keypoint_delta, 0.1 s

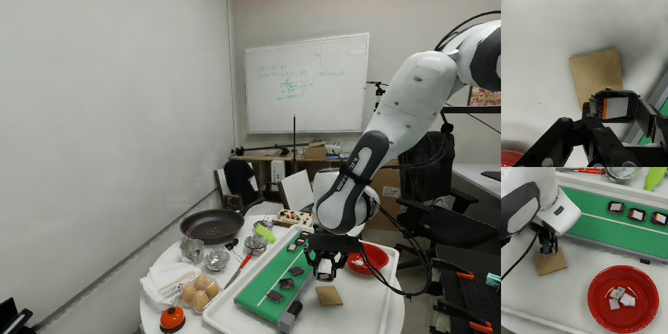R 213 527 681, -1 100 -1, -98 -1 19, 44. Camera 604, -1 24 97, 100 4 0

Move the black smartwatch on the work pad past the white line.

R467478541466500517544501484
